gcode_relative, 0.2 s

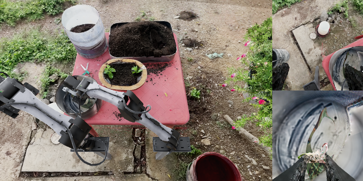R 253 305 76, 17 39 -91, 92 -38 1, 32. L 127 466 312, 24 44 -87, 88 -48 0, 94. Camera -164 -36 962, 47 1 -88, 0 -100 -1

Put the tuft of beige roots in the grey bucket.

T1 G91 G1 X-0.1 Y-0.3 Z-8.6 A-0.8 B0.2 C0.1 S30.8
